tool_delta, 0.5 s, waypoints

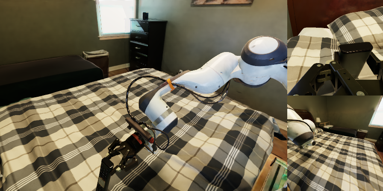R -110 504 309, -72 21 -66, -68 -3 73, 49. Camera 713, 2 52 86, 100 -5 0

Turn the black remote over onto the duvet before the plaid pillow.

R471511541493507505460
